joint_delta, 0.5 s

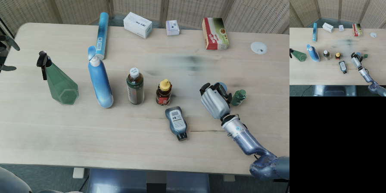R joints 28 -109 1 -45 -98 72 -83, 448 -229 100, 63 -33 -71, 46 89 0, 75, tips -47 77 125, -59 141 132, -60 81 85, -71 68 75, -75 71 47. L joints -31 -64 14 -43 87 69 -73, 430 472 258, 17 -68 -71, 99 10 14, 60, tips -10 83 127, 3 135 140, 8 93 80, 28 73 79, 50 83 86. Camera 13 23 848, 46 3 -89, 7 -100 0

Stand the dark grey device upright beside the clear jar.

R473574480327483506405508t500500500i500500500 L500500500500500500500504t500500500i500499500m500500500
